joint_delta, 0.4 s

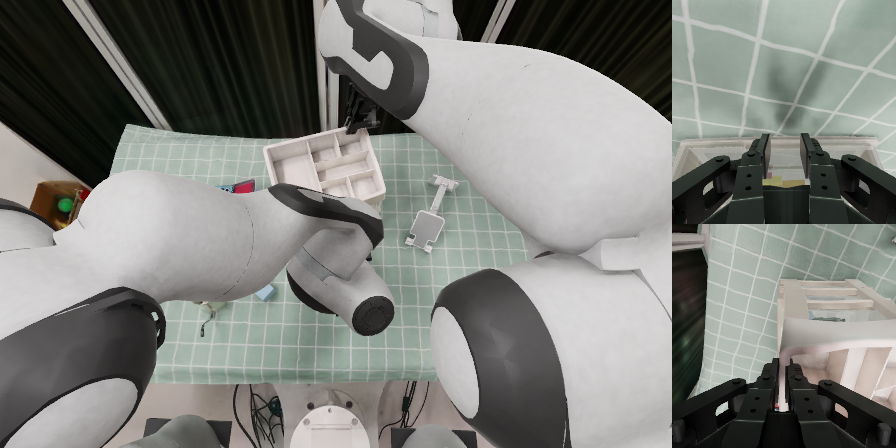R joints 9 23 3 -95 16 115 31, 629 -62 247, -9 26 -96, -95 -31 0, 5. L joints -9 26 -32 -136 95 139 -5, 425 -39 35, 56 18 -81, -31 95 0, 27. Camera 166 -40 848, 38 0 -93, 3 -100 1

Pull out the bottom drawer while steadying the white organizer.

R500500500500500500500496 L502502500502502504501501
